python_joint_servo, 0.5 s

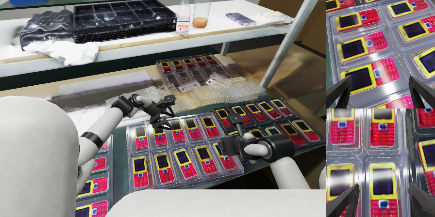R joints 30 29 4 -148 23 74 4, 415 -197 102, 57 11 -82, 19 -98 0, 64. L joints -14 25 -23 -90 -10 5 -77, 515 22 116, -10 -76 -64, -99 14 0, 73. Torso joints 687. Base. Camera 65 59 660, 70 0 -72, 0 -100 0
right.servo_j([0.522, 0.500, 0.078, -2.584, 0.405, 1.295, 0.075])
right.gripper.move(0.064)
left.servo_j([-0.253, 0.444, -0.407, -1.577, -0.176, 0.086, -1.341])
left.gripper.move(0.073)
torso.move(0.687)
base.move(0.000, 0.000, 0.000)

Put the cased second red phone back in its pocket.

finish()
